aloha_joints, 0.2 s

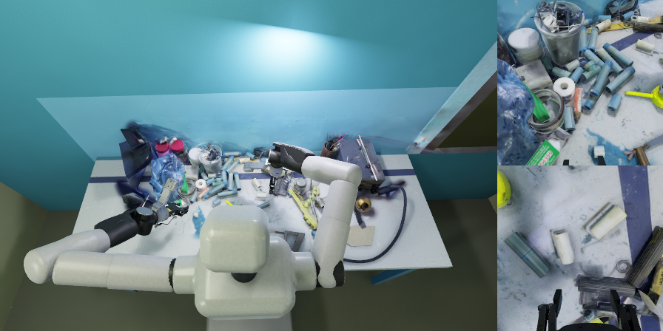R joints 100 23 -130 -76 64 46 39, 469 -131 81, 0 1 -100, 97 -26 0, 61. L joints 8 107 33 -127 -84 8 5, 350 288 125, 53 -31 -79, -50 -87 1, 37. Camera -146 -17 1268, 53 0 -85, -2 -100 -1
[0.146, 1.870, 0.574, -2.222, -1.472, 0.140, 0.085, 0.53, 1.740, 0.396, -2.273, -1.329, 1.109, 0.805, 0.673, 0.87]

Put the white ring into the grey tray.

[0.146, 1.870, 0.574, -2.222, -1.472, 0.140, 0.085, 0.53, 1.736, 0.421, -2.304, -1.246, 1.091, 0.764, 0.729, 0.87]
